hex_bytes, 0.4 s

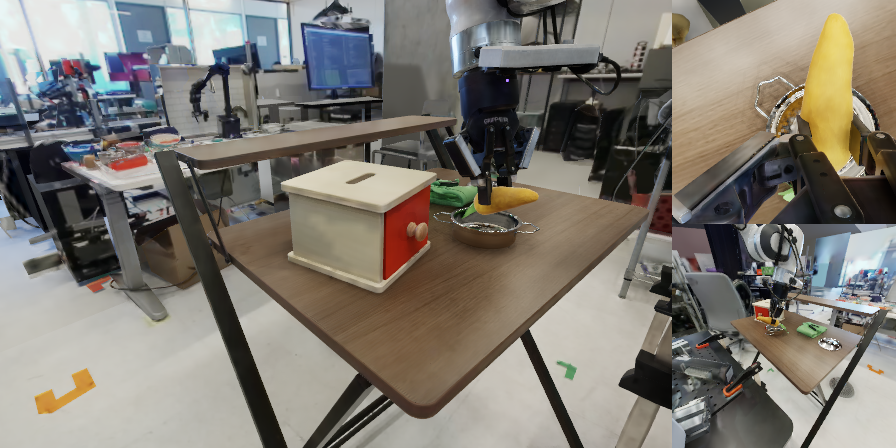R 221 164 485, 9 96 -28, -96 1 -29, 30. Camera 235, -1 38 92, 100 3 0

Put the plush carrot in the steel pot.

7D37FF882800800800FFD
